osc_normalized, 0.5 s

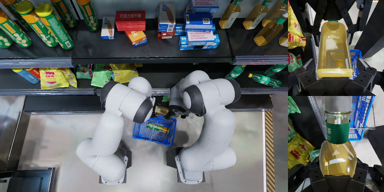R 337 -122 -68, 10 46 -88, -97 23 0, 56. L 346 -65 -58, -17 -62 -76, -97 26 0, 85. Camera 0 45 1150, 36 0 -93, -1 -100 0

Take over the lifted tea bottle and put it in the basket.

[-0.001, 0.000, 0.002, 0.000, 0.000, 0.000, 0.52, -0.001, 0.001, -0.001, 0.000, 0.000, 0.001, 0.51]
